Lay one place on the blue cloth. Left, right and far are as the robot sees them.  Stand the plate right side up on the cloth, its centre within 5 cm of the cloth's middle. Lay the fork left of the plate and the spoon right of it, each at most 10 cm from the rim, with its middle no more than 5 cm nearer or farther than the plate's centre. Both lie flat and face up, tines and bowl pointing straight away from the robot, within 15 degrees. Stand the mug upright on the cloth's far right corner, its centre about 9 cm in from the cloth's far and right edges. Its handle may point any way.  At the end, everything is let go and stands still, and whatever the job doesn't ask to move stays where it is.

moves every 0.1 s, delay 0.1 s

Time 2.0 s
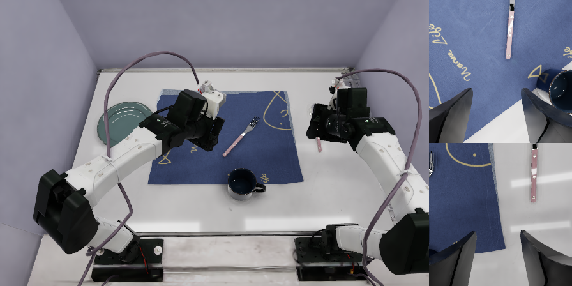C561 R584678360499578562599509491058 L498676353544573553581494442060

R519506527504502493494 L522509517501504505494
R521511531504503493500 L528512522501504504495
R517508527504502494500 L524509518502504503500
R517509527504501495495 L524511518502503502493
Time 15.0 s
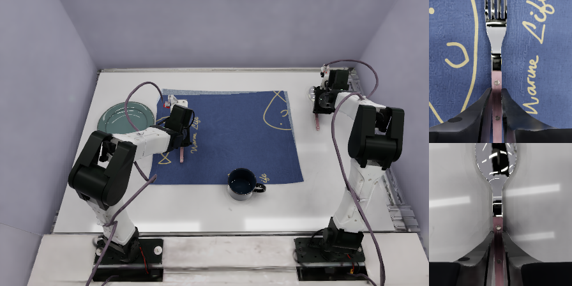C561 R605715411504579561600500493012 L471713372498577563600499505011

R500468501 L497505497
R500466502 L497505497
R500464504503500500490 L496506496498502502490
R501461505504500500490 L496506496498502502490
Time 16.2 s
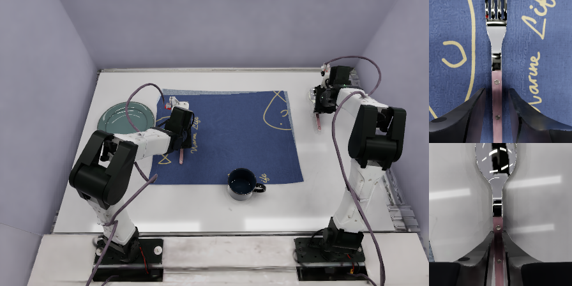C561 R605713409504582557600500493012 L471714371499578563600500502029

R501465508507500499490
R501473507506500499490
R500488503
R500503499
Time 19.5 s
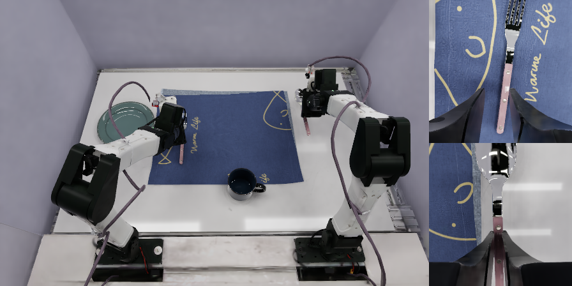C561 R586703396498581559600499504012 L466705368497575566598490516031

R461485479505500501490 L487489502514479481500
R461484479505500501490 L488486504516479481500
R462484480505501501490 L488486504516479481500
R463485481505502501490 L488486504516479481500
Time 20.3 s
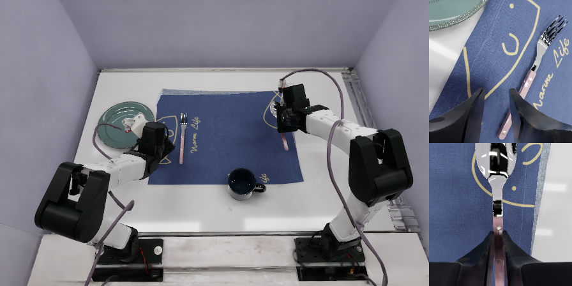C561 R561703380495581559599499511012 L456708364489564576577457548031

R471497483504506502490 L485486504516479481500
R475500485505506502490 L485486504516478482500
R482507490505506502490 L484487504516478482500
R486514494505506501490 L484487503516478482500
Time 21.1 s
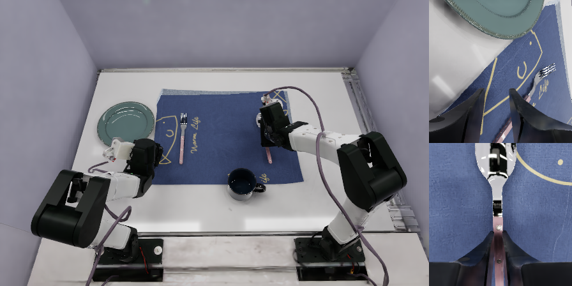C561 R549711372495579561600499509012 L447709361474553581536428559031

R499510504502504500490 L481490501515478482500
R499505503503503500490 L481493500514478482500
R499501502502503500490 L481496499513479483496
R499501502502503500490 L483497499512481484500
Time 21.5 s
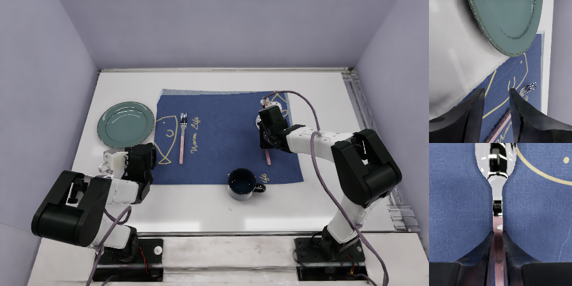C561 R549714372496579561600499508012 L442708360466548581511417554030

R499501501501503500490 L486497499510484487500
R499501501501503500520 L488496500509486489500
R499501500501502500520 L489496500508487490500
R500502500500502500518 L488499499507488491500
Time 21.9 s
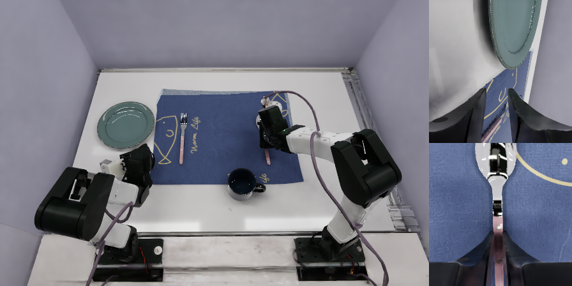C561 R549713373496578563600499507029 L438707359459545579491412546027

R500502499 L490500498505490493500
R501503498 L491501498504491494500
R501502498 L492500498504492494500
R501501498 L494500499503494496500
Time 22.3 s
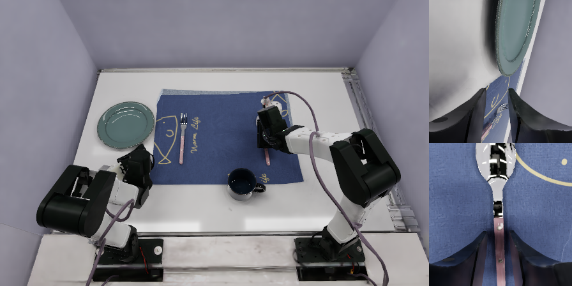C561 R549714373497578563600500505030 L436707359455545577481411541027

R501501498 L495502499501496498500
R501501498 L497501500
R501501498 L498501500
R501501498 L498501500
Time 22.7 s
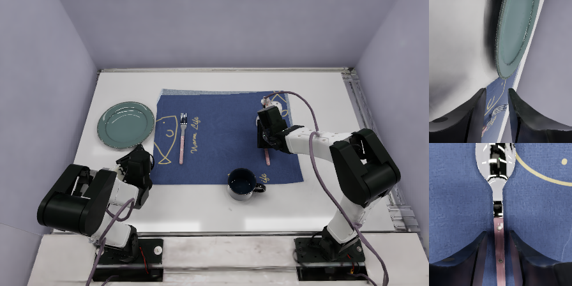C561 R549714373497578563600500505030 L435707359454544577477410538027

R501501498 L498501500
R501501498 L499501500
hold
hold
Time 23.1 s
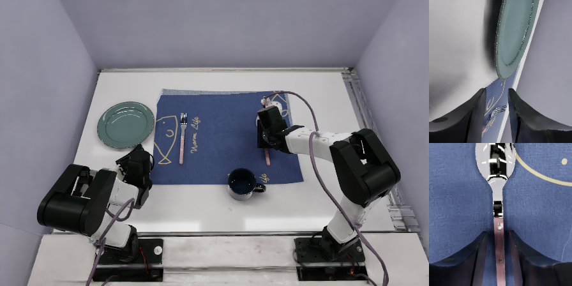C561 R549714373497578563600500505030 L435707359453544577477410538027

hold
hold
hold
hold
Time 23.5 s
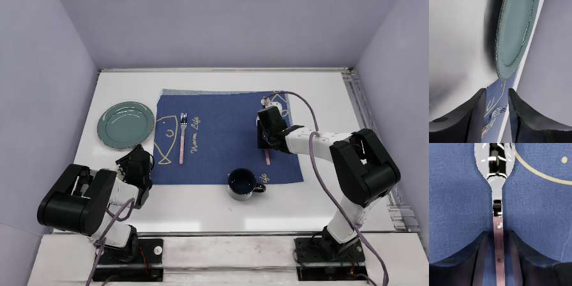C561 R549714373497578562600499505030 L434707358453544576477410538027

hold
R500490500 L498509504
R499480500 L495516507
R499468500501499500500 L492517514
R497454502 L492507521504501499500
R492449497504493502500 L493499525504503499500
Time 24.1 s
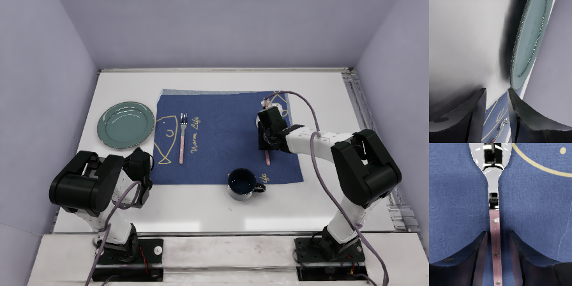C561 R551713370499581559600497505030 L431713359450546573476411540026

R487450491505488503500 L494499523502505500500
R484460478503482502500 L495499523501505500500
R481470470502478501500 L496500523500506500500
R481479462500476500500 L497500522500506500500
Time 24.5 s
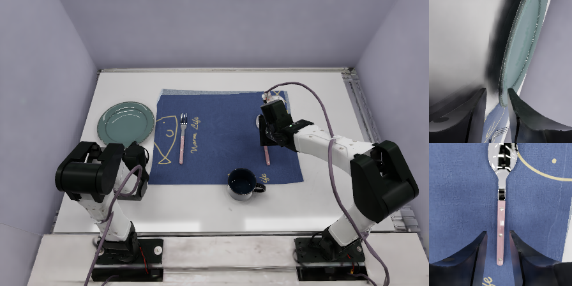C561 R548701368492578562599499514030 L427713366449544574475410537026

R482484458499475500500 L497500521499506500500
R481483458500477500500 L500501514499505500500
R481481458501478501500 L503501509499505500500
R480480457501481501505 L506501504499505500500
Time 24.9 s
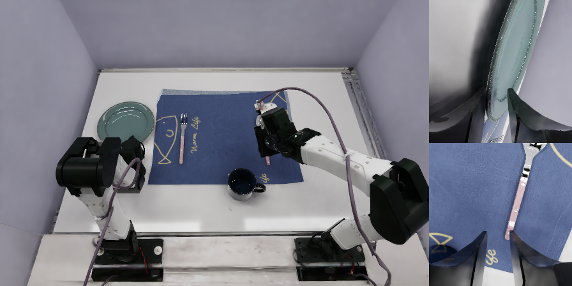C561 R543697355479579558594499535030 L424713371450544574475410537026

R481481456501484501505 L506501503499504500500
R487486469500489501500 L506501503499505500500
R489488469500493500500 L506501503499505500474
R490488468500495500500 L505501502499504500474
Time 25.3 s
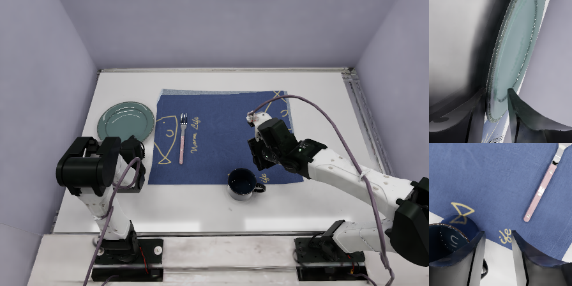C561 R538692344470578555587500549035 L425713372451545575476410537022

R490488467500497500500 L503500502500502500483
R491486470 L502503499499501500493
R498490484501503501500 L502504498498501500493
R502494494500504500500 L502504498498501500493
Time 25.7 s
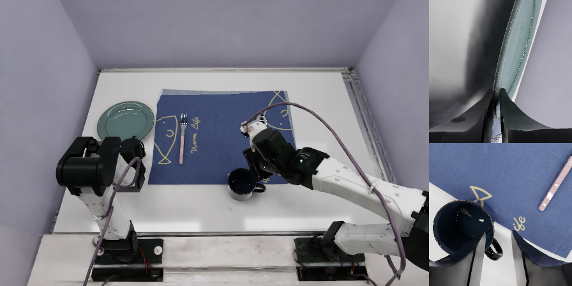C561 R534689334466578552583499555035 L425712373452543576476410536008

R503496500500504501500 L501501498500501502493
R502495502501503501500 L501497498503501503493
R501494503502503502500 L500492498506501504493
R501494503502503502500 L500488497508500505494
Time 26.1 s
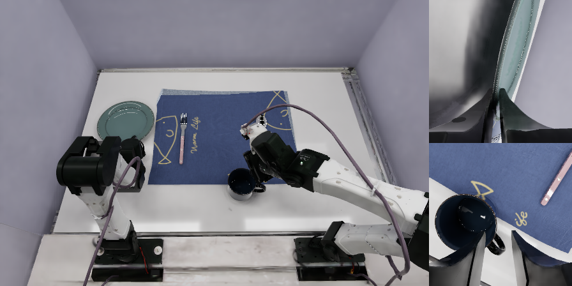C561 R534689332468579552584499554035 L425712373452542577478409535007

R500494503502502502500 L500482495508500506495
R500495502 L501477494507499505495
R499497502 L502472496508499504495
R499498501 L501470497509499503495
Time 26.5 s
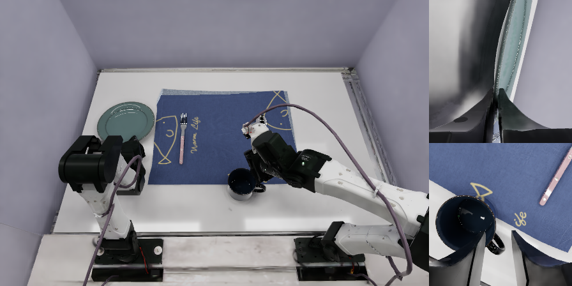C561 R534688332468578553585499553035 L425711372452538579482408534005

L500468499510498503496
L499468500511497502496
L499465501512497502496
L499463502513497501496
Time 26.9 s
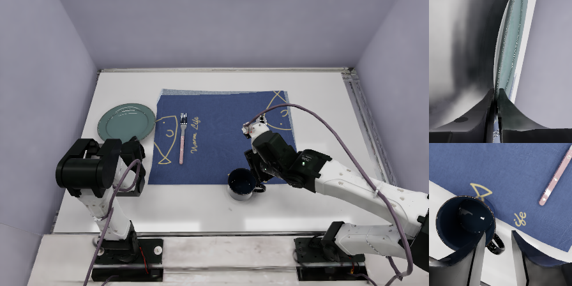C561 R535688332468578554585499552035 L426709371452538579485408535005

L498460503514497501496
L497458504515496501496
L497458505515496500496
L497458505516496500496
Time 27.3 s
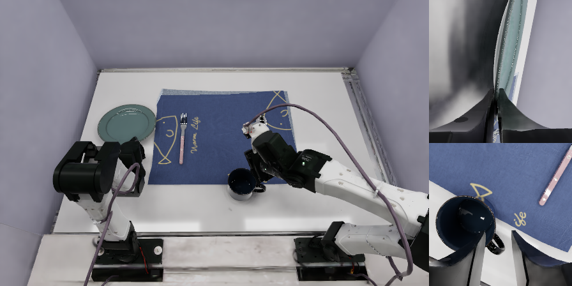C561 R535688332468578554585499552035 L426709370452539579487408538005

L497459506517495500496
L497460507517495499496
L496460507518495499496
L496460507518495499496
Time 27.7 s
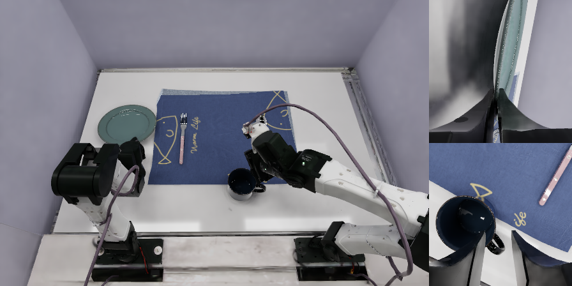C561 R535688332468578554585499552035 L427709369452539579488408539005

L496460508518495499496
L495461509517496499496
L496465510516497498496
L497471509514498498496
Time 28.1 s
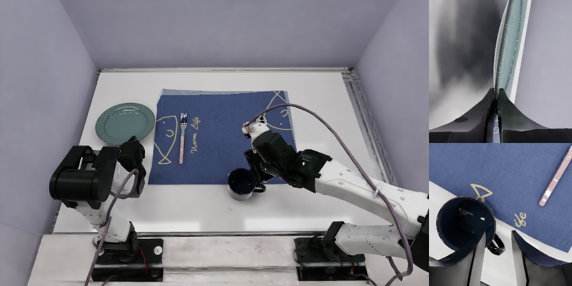C561 R534688333468578554585499552035 L426705369450536579488407535005

L498479508511499498496
L499485506508500499496
L500489505506500499496
L500493504504500500496
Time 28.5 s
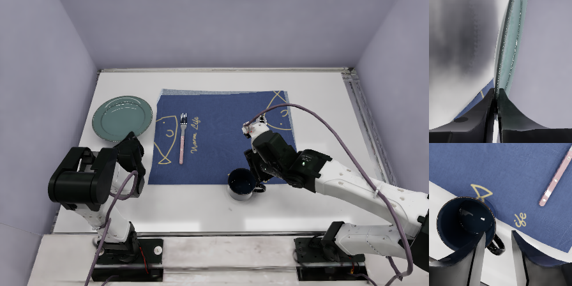C561 R534688333467578554585500552035 L426700371449530581487404527005

L501497503
L500500502
L500503501
L500504501
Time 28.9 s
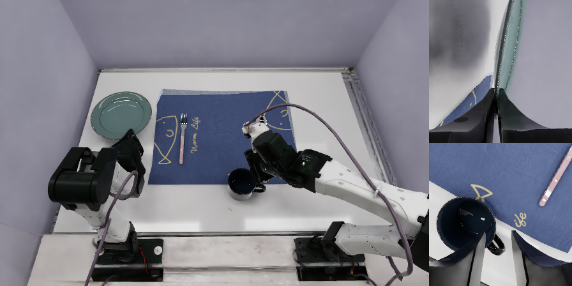C561 R534688333467578554585500552035 L426698371449526582486403522005

L500504500
L500504501
L501503501
L501502501
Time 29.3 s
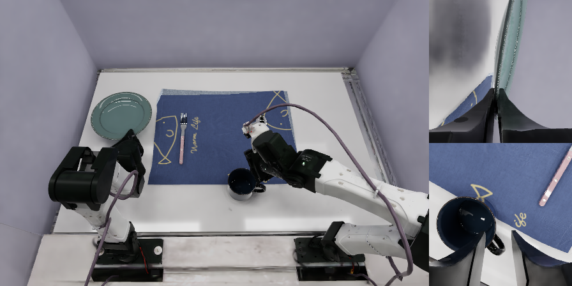C561 R534688333467578554585500552035 L426698371449527582487404523005

hold
hold
hold
hold
hold
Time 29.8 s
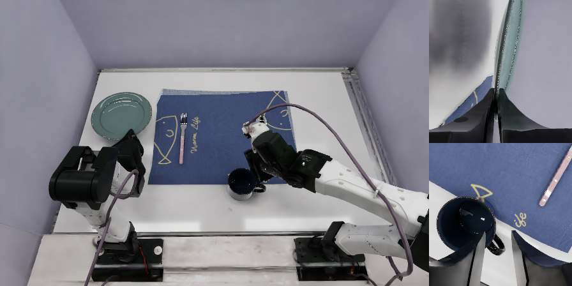C561 R534688333467578554585500552035 L426698372449527582487404523005

hold
hold
hold
hold
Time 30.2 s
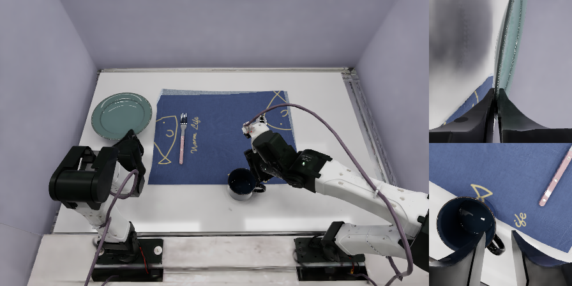C561 R534688333467578554585500552035 L426699372449527581487404524005

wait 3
R498500501500497500500 L508497499501504500496
R496500501500494499500 L516495497501507500496
R492500502499487500500 L531493495501513500496
R489500503499482500500 L544490492501519500496
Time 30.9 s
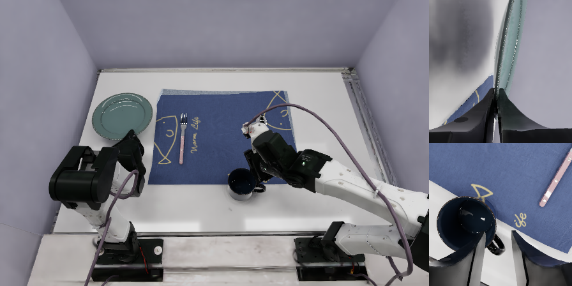C561 R534688332466578553584499554035 L427698372450527582487404524005

R489500504499483500500 L540494490500518500496
R487506507500484500500 L542499487498519500496
R483511509500485500500 L542504486496520501496
R483511510501487501500 L540507486495519501496
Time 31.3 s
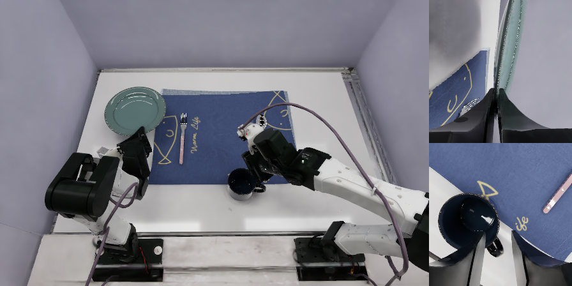C561 R532689333460579547576499565035 L438694371463524590490403522005

R486518509500491501500 L545507485496521501496
R489523508501494501500 L548506485497522501496
R492525507500496501500 L543508485497520501496
R496529504 L545507485497521501496
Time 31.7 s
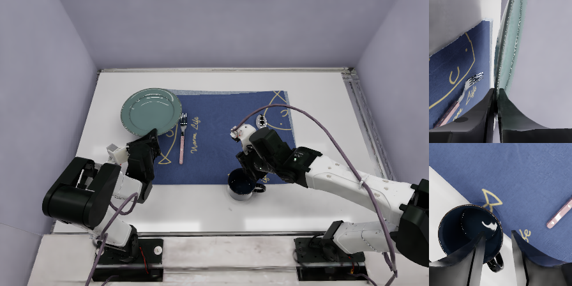C561 R528693335456578545571499571035 L451693369479526594494403525005

R497527504 L546506485498522501496
R498522504 L541505485499520501496
R499519503 L545504485499520501496
R499517503 L547503484499519500496
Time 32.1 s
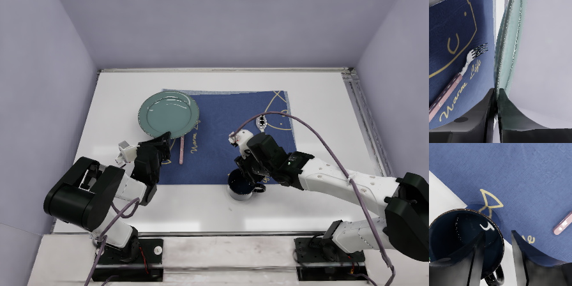C561 R528700335456578544570499572035 L463694367495527596499404527005

R499515502 L547503485500518500496
R499513502 L549503486500514500496
R500510501 L549504488500510500496
R500508501 L550502491500506500496
